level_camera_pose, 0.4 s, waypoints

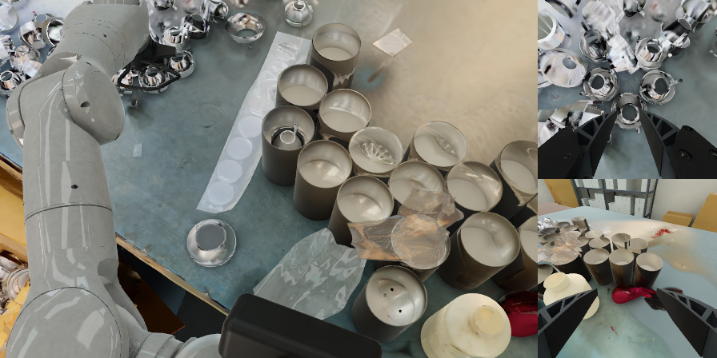R 487 743 89, 0 58 81, 100 -1 1, 89. L -261 931 719, -1 95 31, 100 0 2, 44. Camera 989, 0 90 44, 100 0 0
R622686272500558581600499501089 L435733430499595531600500502044

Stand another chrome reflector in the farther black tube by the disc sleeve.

L435737430499595531600500502044
